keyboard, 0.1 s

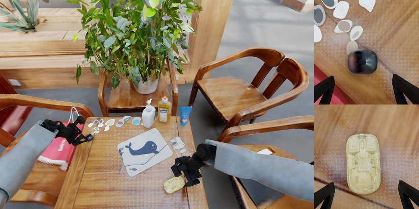R 112 770 258, -45 88 -19, -39 -1 92, 83. L -427 772 483, 36 87 34, 68 0 -73, 74. Base. Camera 829, 0 72 69, 100 0 0

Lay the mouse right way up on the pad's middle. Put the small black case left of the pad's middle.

R> a5 f10 s6 z2 L> d6 f10 w2
